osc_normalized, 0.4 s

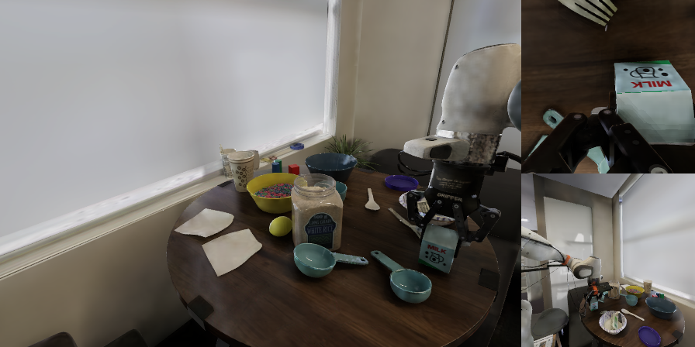R 365 112 47, -1 17 -98, -100 0 1, 52. Camera 293 622 393, 68 -62 -38, -70 -71 -8

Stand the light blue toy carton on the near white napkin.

[0.002, 0.004, 0.200, 0.000, 0.000, 0.000, 0.71]
